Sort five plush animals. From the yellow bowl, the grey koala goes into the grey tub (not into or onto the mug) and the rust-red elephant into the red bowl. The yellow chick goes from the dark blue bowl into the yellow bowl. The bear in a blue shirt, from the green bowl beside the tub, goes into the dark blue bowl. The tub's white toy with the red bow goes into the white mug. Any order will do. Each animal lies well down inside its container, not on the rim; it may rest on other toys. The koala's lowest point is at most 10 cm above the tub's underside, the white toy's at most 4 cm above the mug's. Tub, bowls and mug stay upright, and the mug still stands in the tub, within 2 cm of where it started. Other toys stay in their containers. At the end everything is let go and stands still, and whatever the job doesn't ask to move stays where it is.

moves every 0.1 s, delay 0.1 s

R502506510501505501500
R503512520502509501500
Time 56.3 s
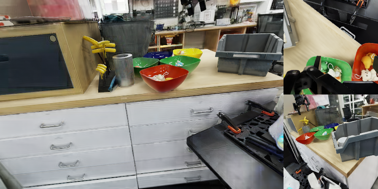C529 R559505413529595486425514436088e616433332

R505520532504515502500
R506525540504519502500
R506524538504518502500
R505524539504519502500
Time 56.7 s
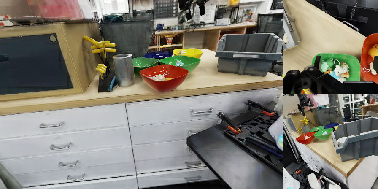C529 R561510421525596486417514446088e615434335

R504523540504519502500
R503519537504518502500
R502519539504519502500
R502519541505520502500
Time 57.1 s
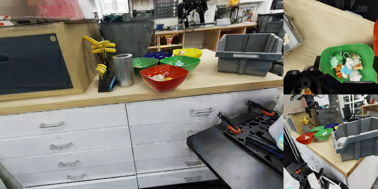C529 R563518432521597486409514461088e613434342

R501518539504518502500
R501519541504519502467
R501520543504520503467
R501518540504519503470
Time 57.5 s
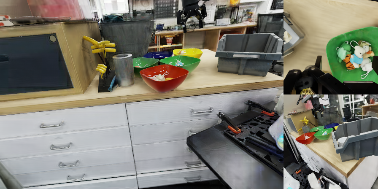C529 R565525443517598487403514479081e611436348

R501519541504519503480
R500520542504520503489
R499518539503519503500
R499520541503519504500
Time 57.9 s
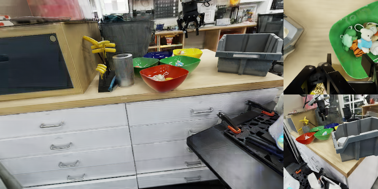C529 R567530452514598489401514494055e610438354

R500521543504520504500
R500519541503519504500
R500520542503519504500
R500520544504520504500
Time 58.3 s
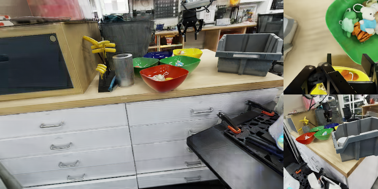C529 R569538464510599491402511514055e608441363

R499519541504519503500
R500520542503518503500
R500521544503518503500
R501521546503518504500
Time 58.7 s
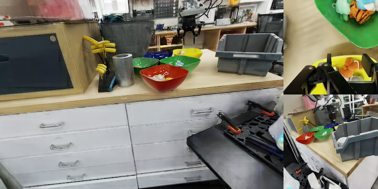C529 R571544475506600494405508531055e607445370

R500516537502514503500
R499513534502514503500
R498510531503513503500
R498508530503513503500
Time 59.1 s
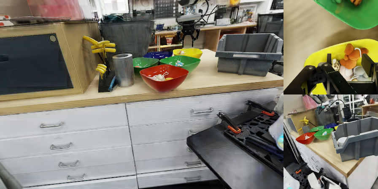C529 R572550485504600496410506544055e606450377

R499508527502512503500
R499507524502511503500
R498504519501508502500
R497503516501507502500
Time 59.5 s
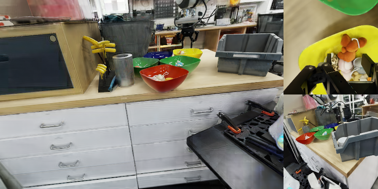C529 R573552490503600498414503552055e605453381

R497502515501507502500
R498502515502508502500
R498502515502508502500
R499502515502508502500
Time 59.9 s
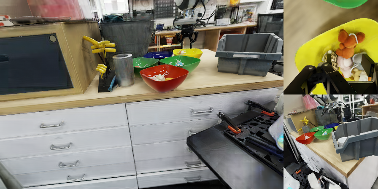C529 R573554494502600499418502557055e604455383

R498502513501506502500
R498501510501505502500
R497500508500504502500
R497499507500503502500
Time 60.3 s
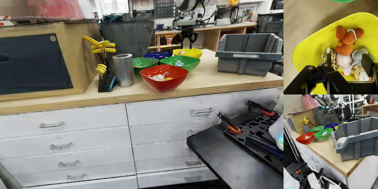C529 R574555495502600500420501560055e604456384

R497499506500503502500
R497499506500502502500
R498499504
R499500503
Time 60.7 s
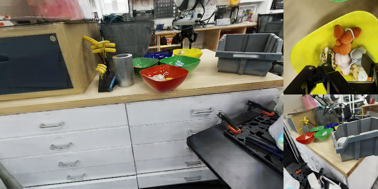C529 R573554497500600500421500561055e604456384

hold
hold
hold
R500499498
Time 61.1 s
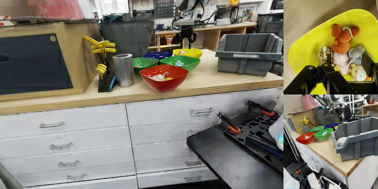C529 R573555498500600500421499561055e604457385

R500499498
R501499498
R501499498
R501499498
R500499498
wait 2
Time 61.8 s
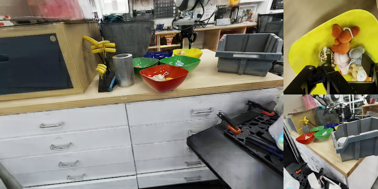C529 R573555497500600500421500561055e604457385

R499512499
R498524498
R498536498
R497541499
R497540500
R496533501
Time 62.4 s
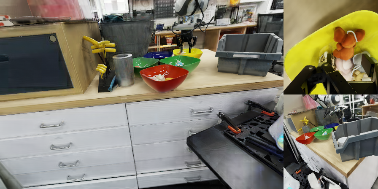C529 R573561497500600498421501561055e603459387

R496524501
R496519501
R497516500
R497514500
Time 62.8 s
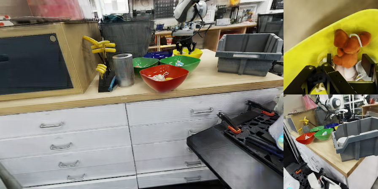C529 R573570497501600498421502561055e602462389

R497514500
R497514500
R497514500
R497513500
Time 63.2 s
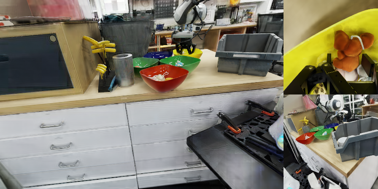C529 R573573497501600498421502561055e602462390

R497511500
R497508500
R497506500
R497504500
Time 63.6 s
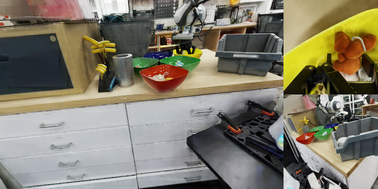C529 R573575497501600498421502561055e602463390

R497504500
R497504499
R498502498
R499500498
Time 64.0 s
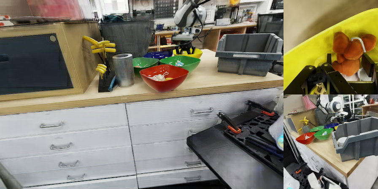C529 R572576497500600500421500561055e602463390

R499498499
R500498499
R500497499
R500497499
R501498499
R501498499
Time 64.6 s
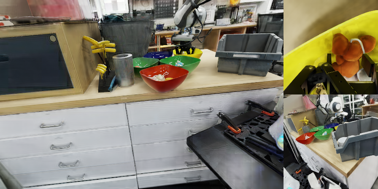C529 R572576497500600500421500561055e602463390

R501499498
hold
hold
hold
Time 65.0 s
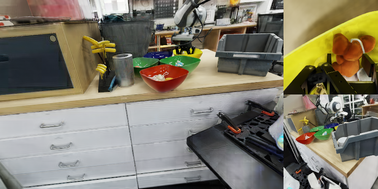C529 R572576497500600500421500561055e602463390

hold
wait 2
R500500500500500500460
R500500500500500500460
R500500500500500500460
